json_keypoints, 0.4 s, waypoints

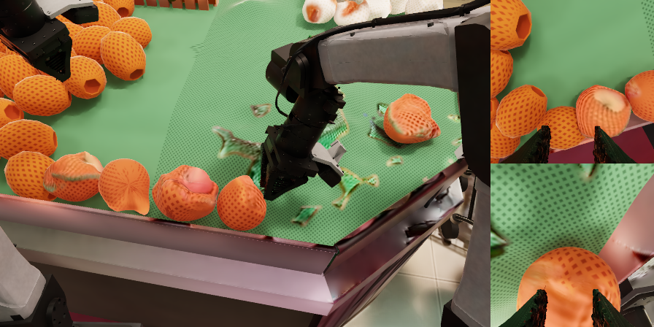R 245 -22 64, -29 40 -87, -95 -18 24, 32. L 362 316 223, 17 2 -99, -59 -80 -12, 32. Camera -84 -8 559, 61 4 -79, 3 -100 -3
{"right": {"points": [280.4, -69.8, 168.1, 270.0, -17.5, 57.4, 220.1, -27.0, 70.0]}, "left": {"points": [342.2, 312.9, 341.6, 346.7, 294.7, 220.3, 377.6, 336.5, 226.4]}}

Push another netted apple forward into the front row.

{"right": {"points": [286.5, -63.4, 199.5, 274.4, -5.0, 92.3, 225.4, -16.0, 104.2]}, "left": {"points": [341.9, 312.9, 341.8, 346.6, 294.8, 220.4, 377.2, 336.2, 226.5]}}
